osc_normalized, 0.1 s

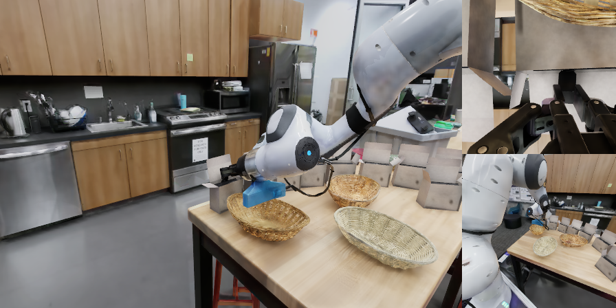R 746 166 116, 90 9 -43, -9 100 2, 18. Camera 77 516 423, 84 -45 -31, -47 -88 1

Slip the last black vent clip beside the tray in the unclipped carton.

[0.002, 0.001, -0.015, 0.000, 0.000, 0.000, 1.00]
